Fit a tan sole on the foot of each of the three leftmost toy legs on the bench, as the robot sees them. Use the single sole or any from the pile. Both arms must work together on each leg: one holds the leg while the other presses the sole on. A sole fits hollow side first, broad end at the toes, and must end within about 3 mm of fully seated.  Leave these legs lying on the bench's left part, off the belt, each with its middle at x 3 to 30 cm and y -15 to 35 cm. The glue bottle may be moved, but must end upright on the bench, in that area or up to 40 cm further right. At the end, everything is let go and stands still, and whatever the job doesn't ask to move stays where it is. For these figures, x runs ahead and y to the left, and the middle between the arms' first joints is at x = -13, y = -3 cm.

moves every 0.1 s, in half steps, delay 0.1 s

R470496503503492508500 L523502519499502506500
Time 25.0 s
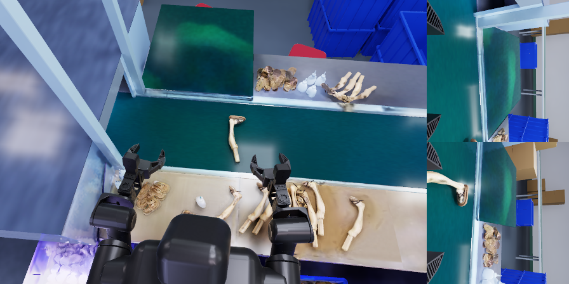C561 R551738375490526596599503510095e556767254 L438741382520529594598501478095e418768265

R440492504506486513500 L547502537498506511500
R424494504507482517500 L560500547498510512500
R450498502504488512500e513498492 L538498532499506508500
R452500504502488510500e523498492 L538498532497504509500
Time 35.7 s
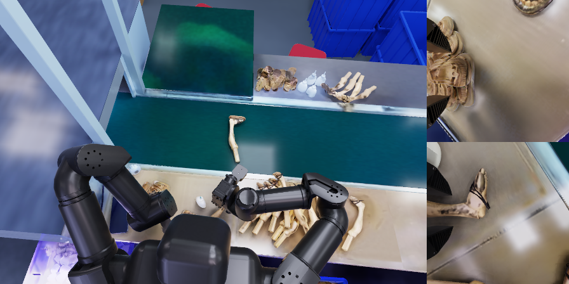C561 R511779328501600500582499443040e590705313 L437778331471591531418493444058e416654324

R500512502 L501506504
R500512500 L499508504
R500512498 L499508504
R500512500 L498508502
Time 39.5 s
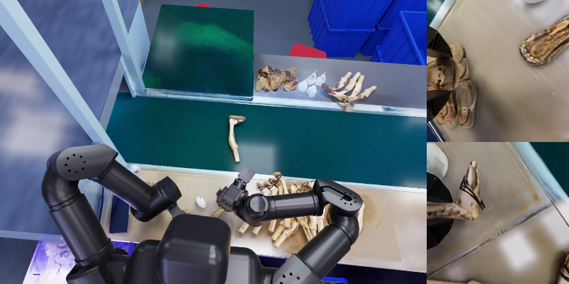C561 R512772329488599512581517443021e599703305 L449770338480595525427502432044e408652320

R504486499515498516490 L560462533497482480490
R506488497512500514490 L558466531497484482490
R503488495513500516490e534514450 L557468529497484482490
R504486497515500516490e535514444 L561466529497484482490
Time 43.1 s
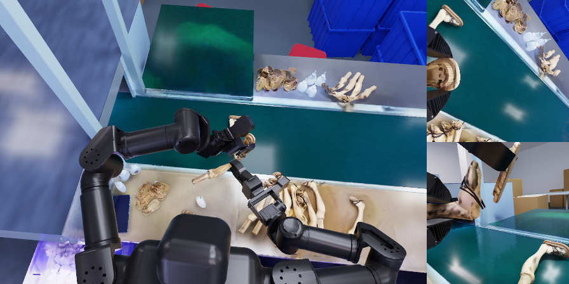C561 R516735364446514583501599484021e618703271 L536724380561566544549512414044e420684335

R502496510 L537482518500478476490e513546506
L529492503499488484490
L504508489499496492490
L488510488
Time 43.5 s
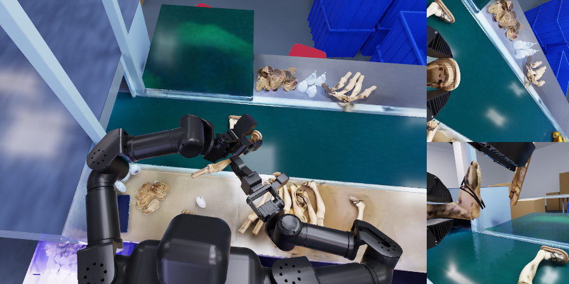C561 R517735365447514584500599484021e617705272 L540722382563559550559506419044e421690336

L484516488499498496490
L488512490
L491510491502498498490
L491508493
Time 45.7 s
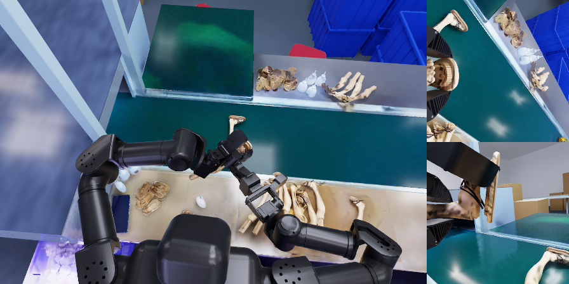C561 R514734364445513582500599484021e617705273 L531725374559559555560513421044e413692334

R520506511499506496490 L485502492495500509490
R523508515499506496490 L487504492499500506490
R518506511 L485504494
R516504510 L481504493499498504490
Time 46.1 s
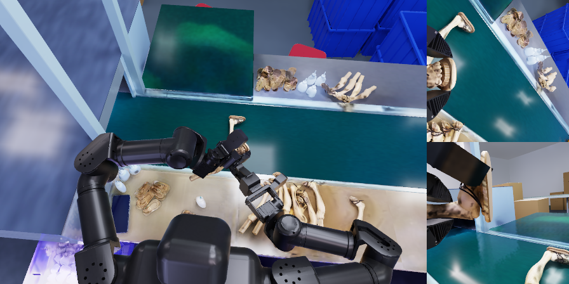C561 R514734364445513582500599484021e617705272 L529725372556562554560514421044e413689334

R514502510 L479504495499496504490
R518504511500506498490 L481506497e494508499
R522504513502506498490 L486506500e496510499
R525506514500508498490 L490508502
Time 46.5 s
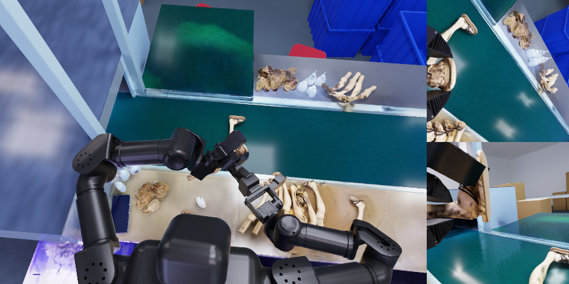C561 R513734363444513582500599484021e617705273 L527725370555563555561514422044e412690334

R525506516500508498490 L490508502
R525506516500508498490 L490508502
R525506516501508496490 L490506502
R525506516501508496490 L490506502
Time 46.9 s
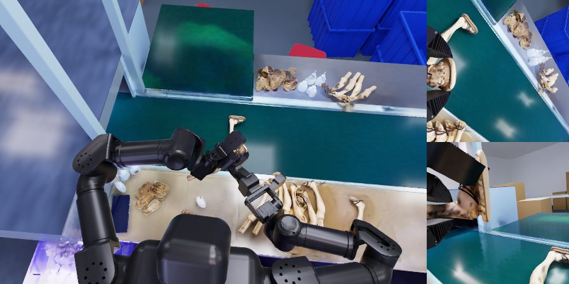C561 R513734363444513582500599484021e617705273 L527725370555563555561514422044e412690334

R525506516500508498490 L490508502
R525506514500508498490 L490508502
R525506514500508498490 L490508502
R525506514499508496490 L505508507500502502514
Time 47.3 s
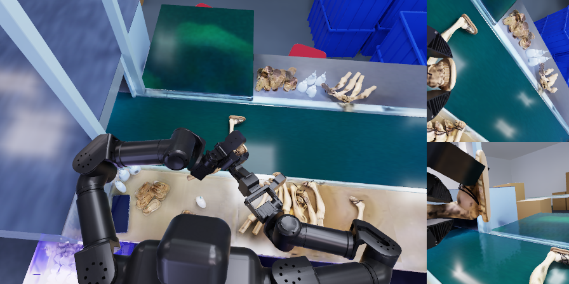C561 R513734363444513582500599484021e617706273 L527725370555563555561514422044e412690334

R525506516499508496490 L518506513502506500514
R520506513 L522506513500506498512
L522502511499504496506
L499490496
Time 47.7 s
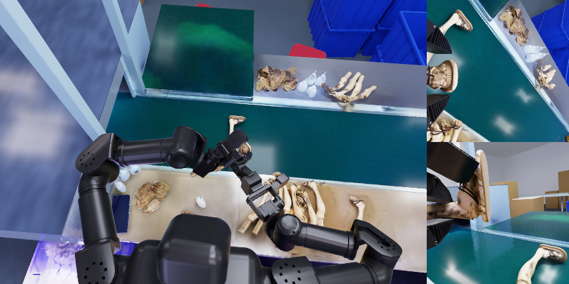C561 R517735365448515584501599483021e617705272 L530725372558562553558514420055e413691334

L481476481
R499518482492496489490 L460472468499510508500
R501540465484492478490 L447476460498522514500
R501534471487494484490 L460482476500516510500
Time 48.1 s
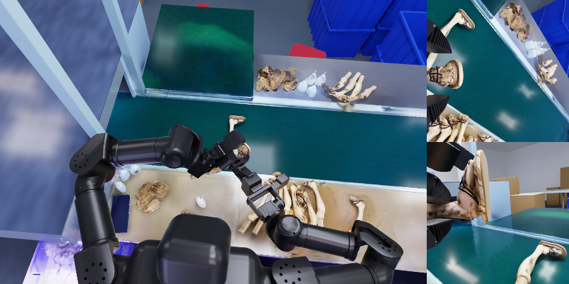C561 R517739362447523581509597478021e618704271 L524722366559565547551515415056e410688333

R501534469485494482490 L469502487498516512500
R500546460480492475490 L471524482495526519500
R499544456477490471490 L458534491496526523500
R500538460477490471490 L453542487496524525500e498502500
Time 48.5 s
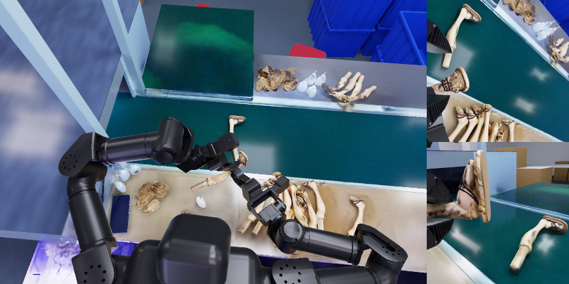C561 R517748355448543574527590466021e618703269 L517726363558574535534517408056e406684332

R501520465479490473490 L451548484494522525500e498504500
R499512470482488475490 L454552481494522525500
R497500482489492484490 L468536489497514517500
R499502484489492482490 L467536485497514517500
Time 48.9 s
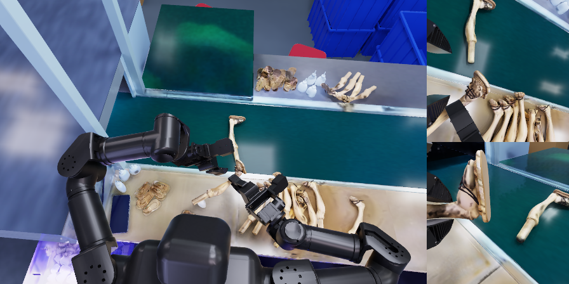C561 R518751349452559565543580458021e618701270 L510734360550583526519519404056e405684331

R500508478484490476490 L456548481495518521500e491480493
R498502486489494484490e495508519 L465540483497514517500e491472491
R498506488489496482490e489516530 L464536488497514519500
R499520482484496476490 L455544485496518523500
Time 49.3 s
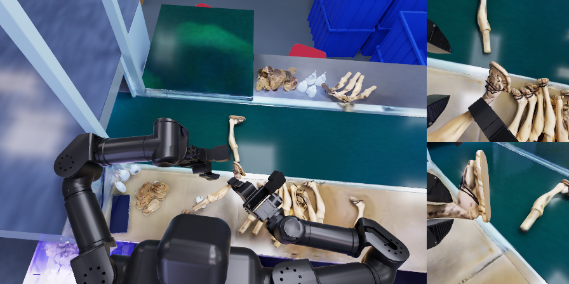C561 R518753345460573555558567453021e617701275 L502743356541589517504517402056e404681330

R496512490489496484490 L461538486497514519500
R499516492489496482490 L461538486497514519500e495474493
R502526489484498474490 L451544488498518523500e494466491
R497520492489498480490 L456536491499514518500
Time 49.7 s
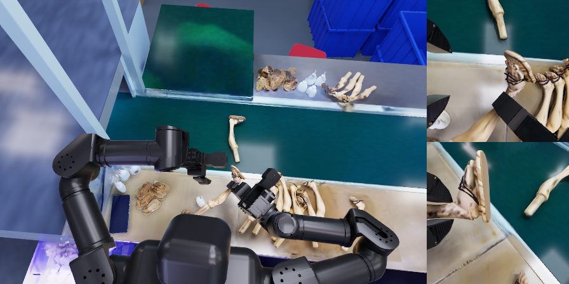C561 R518757342472584546569551449021e613704284 L493751353529595510490514402056e403678330

R497518492489498482490 L454534491495514517500
R502524489484498476490 L446538492493518519500
R499520492487498480490 L448534492495514519500
R504518497487496484490 L446532492495512517500
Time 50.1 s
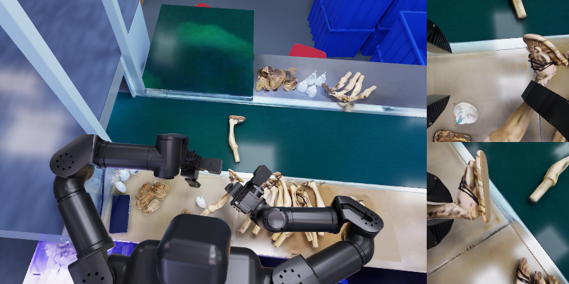C561 R518761340483591538576536446021e607705294 L484758352518598504478508403056e402675328

R508520499483494482490 L441532495493516517500
R508518501483494482490 L439532496493514517500
R511512506483494484490 L437532496493514517500
R518512509480492487490e489468520 L433532497491516518500
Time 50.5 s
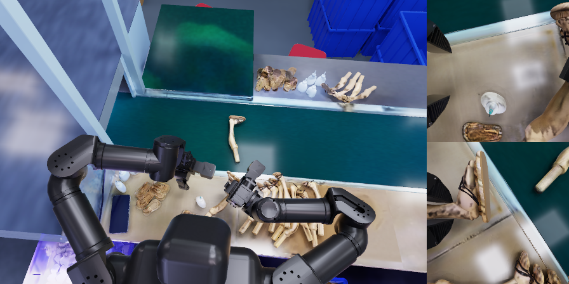C561 R519764339492596527581522446021e604704300 L474764351508600498468501405056e400672326

R516510514480492489490e491464518 L435532498491514518500
R519510517482492489490 L437530498491514518500
R521514515478490487490 L433532499491516518500
R523514515478492489490 L435530500493514517500
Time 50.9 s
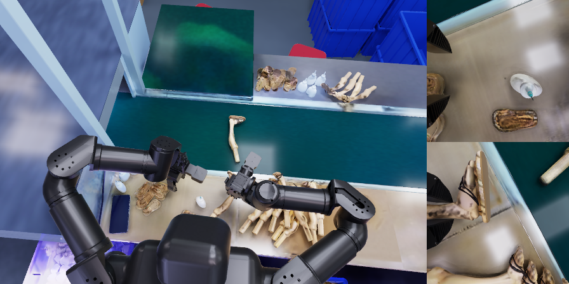C561 R523767341499600509587505451021e601699303 L460771350494599491455489411056e398671325

R516536514485494492490 L435530500493512517500
R514562510485494492490 L433530501491514518500e492510499
R512570502485494492490 L437530498491514518500e492514501
R511554502491498495490 L465520498495506509500
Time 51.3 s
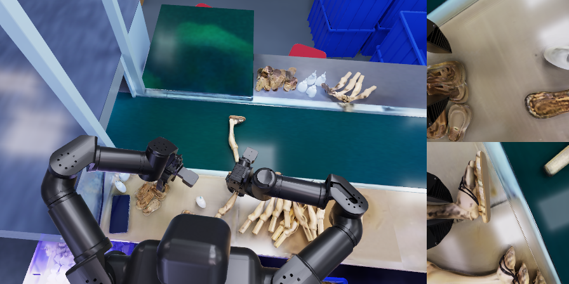C561 R525775343504600500589497455021e599701306 L449776350482597487449479417056e397671324

R504542499 L489508498
R501530496
R501522496
R502512498498500500514e497494505
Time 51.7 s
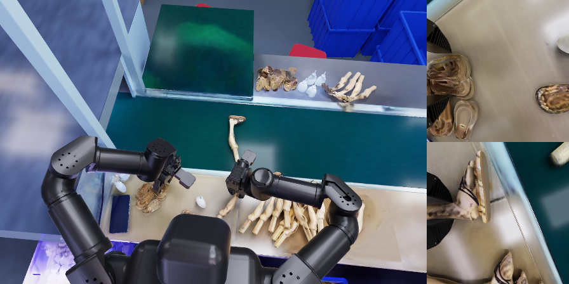C561 R526783344505600498589495456021e597703307 L446778349479597486448477418056e396672325

R502506498498500500510e499490504
R502500500500500498508
hold
hold
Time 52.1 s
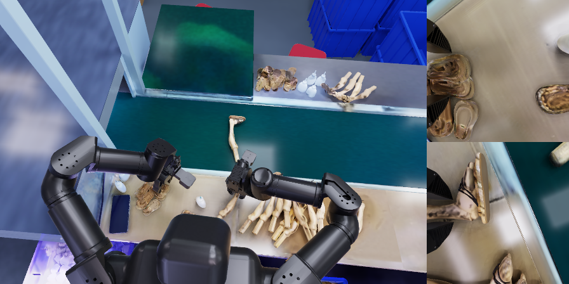C561 R526783344505600498590495456029e597702307 L446778349479597486448477418056e396672325

hold
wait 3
R517476495
R535452492500500502500
R542442497
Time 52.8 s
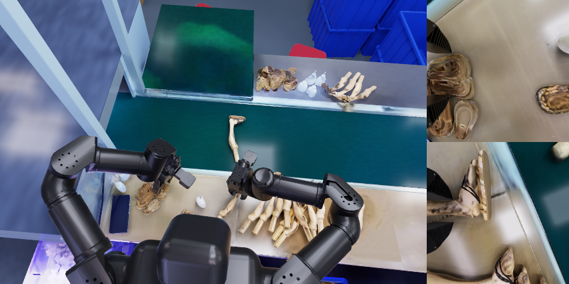C561 R528781343505600497589494456029e599701306 L446778349479597486448477418056e396672325

R554462493503498504500
R564480492
R565490491503498504500
R541494493
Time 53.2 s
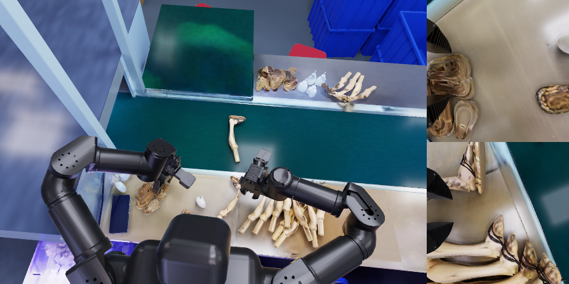C561 R541774341503600499590497457029e608697295 L446778349479597486448477418056e396672325

R536498494
R532498495
R534498497502500502500
R528500498
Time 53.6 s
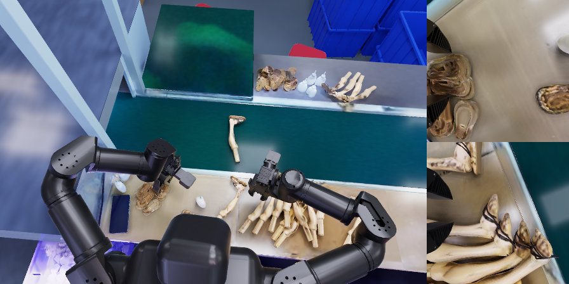C561 R548773340502600499590498457029e612696288 L446778349479597486448477418056e396672325

R524500496
R518500497
R516500499500498502500
R514500500
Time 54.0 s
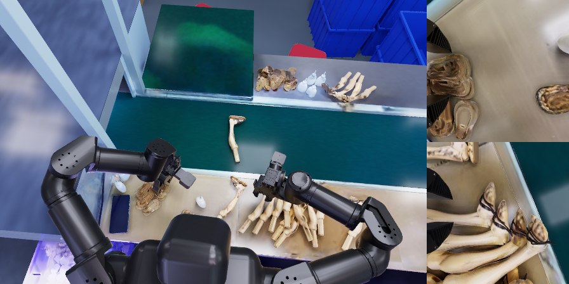C561 R552773339501600499591499458029e614696284 L446778349479597486448477418056e396672325

R516498499
R514498500
R510500500
hold
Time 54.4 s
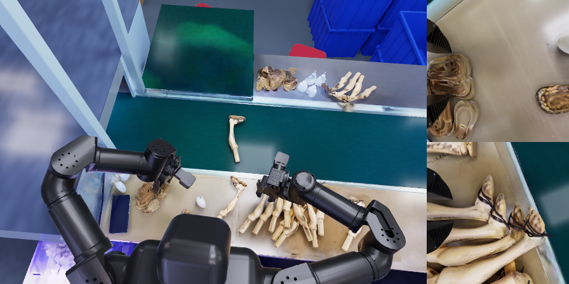C561 R554773338501600499591499458029e615695283 L446778349479597486448477418056e396672325

hold
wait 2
R501506504 L498504502
R501510506502500502500 L498508502
R503514504 L500512502498502500500
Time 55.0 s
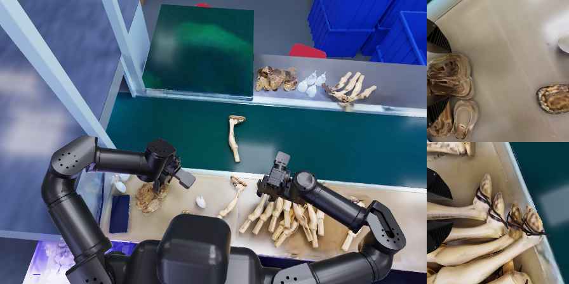C561 R555774339500600501591500458029e615696282 L446779349479597486448477418056e397672325

R503514504500498502500 L500512502
R503514504 L498512502
R503514504 L499510504
R500516502 L501510504
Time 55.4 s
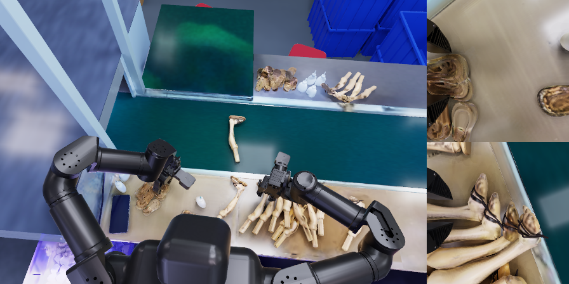C561 R555776340500600501591501459029e615696282 L445781349479597485448476418056e397673325

R500516500 L502512502
R500514498 L502512502
R500514498 L500512502
R498516500 L499512504
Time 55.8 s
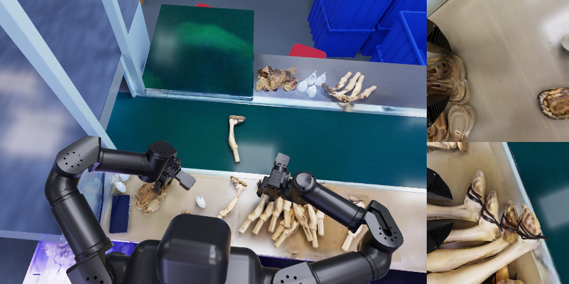C561 R556779340500600501591501459029e615697283 L446783349479597485447476418056e397675326

R498514498 L498510502
R500508498 L500510502
L500510502
L501510504
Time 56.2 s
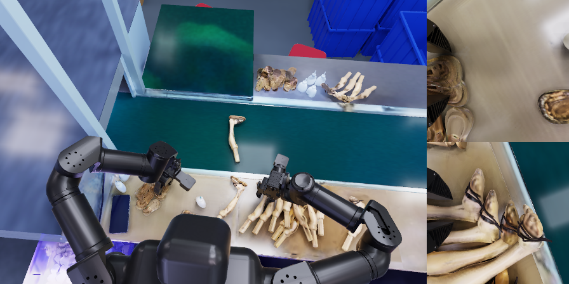C561 R555781340500600501591501459029e614697283 L446785349479597485447476418056e398676326

L501510504
L501510504
L500500500
hold
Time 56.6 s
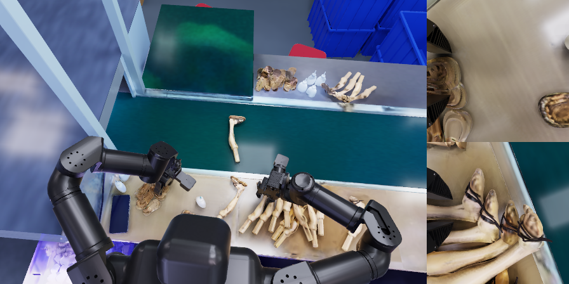C561 R555781340500600501591501459029e614697283 L446786350479597485448476418056e398677327

L500498500
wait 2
R500508500 L500500500
R498518498498498498500 L498500502
R497520496 L498500502
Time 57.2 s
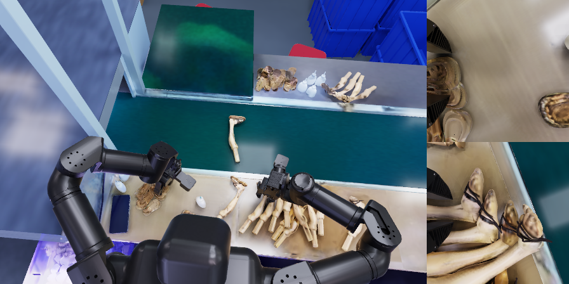C561 R555782340500600501591501459029e614698283 L446786350479597485448476418056e398677327

R498518498
R500510498500500500471 L500500500500502500460
R500504498500500500471 L500500500500500500460
R500500500500500500480 L500502498500500500460
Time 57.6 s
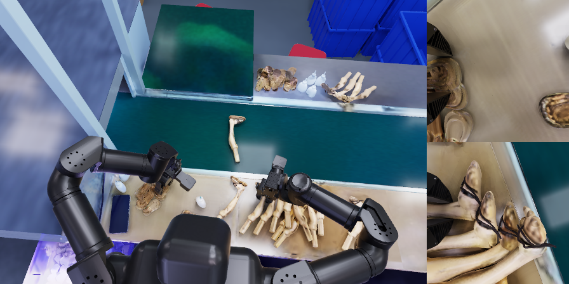C561 R555785340500600500592500460021e614699285 L446786350479597486447477418047e398676327

R500500500500500500480 L499504496498500500460
R500500498500500500480 L499502496498500500460
L500502498500500500460
R500492500 L500494498
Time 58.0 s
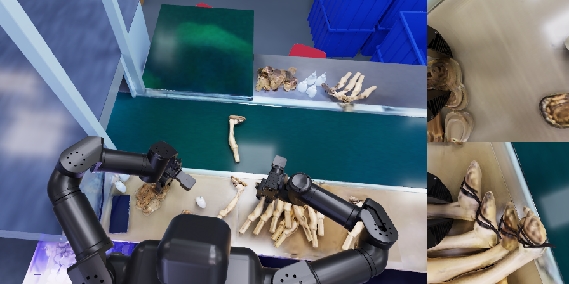C561 R555785340500600500592500460021e614699285 L446786350479597486447477418044e398676327

R500484500 L499486496
R490450500507502507490 L521454507499494494490
R478420502515502516490 L546426519502488486490
R472432504519502519490 L562430533505484481490
